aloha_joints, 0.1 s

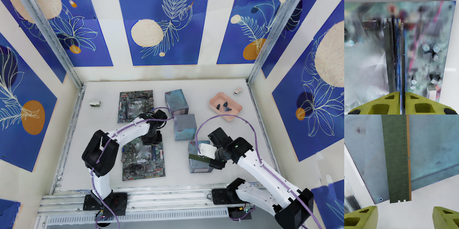R joints 33 57 48 -68 1 -39, 154 -214 133, 19 11 -98, 94 -32 14, 46. L joints -39 108 78 -57 0 -42, 274 82 60, 3 -1 -100, 7 -100 1, 2. Camera -131 5 1002, 53 -3 -85, -4 -100 1
[-0.682, 1.893, 1.353, -0.986, -0.003, -0.733, 0.02, 0.574, 0.986, 0.835, -1.195, 0.017, -0.682, 0.50]

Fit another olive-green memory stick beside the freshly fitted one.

[-0.683, 1.911, 1.352, -0.986, -0.005, -0.734, 0.00, 0.574, 0.986, 0.835, -1.195, 0.017, -0.682, 0.50]
